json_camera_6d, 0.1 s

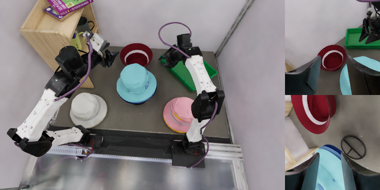R 121 -200 907, -34 -15 93, 59 73 33, 40. L -130 -201 655, 64 -69 34, 75 66 -7, 49. Camera 958, 0 -47 -88
{"right": {"position": [0.121, -0.200, 0.907], "rotation": [0.731, -0.662, 0.163, 0.592, 0.735, 0.332], "gripper": 0.040}, "left": {"position": [-0.130, -0.201, 0.655], "rotation": [0.178, -0.295, -0.939, 0.746, 0.662, -0.066], "gripper": 0.049}}

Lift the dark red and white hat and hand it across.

{"right": {"position": [0.070, -0.220, 0.961], "rotation": [0.771, -0.584, 0.253, 0.521, 0.808, 0.275], "gripper": 0.041}, "left": {"position": [-0.142, -0.224, 0.659], "rotation": [0.012, -0.464, -0.886, 0.782, 0.557, -0.281], "gripper": 0.050}}
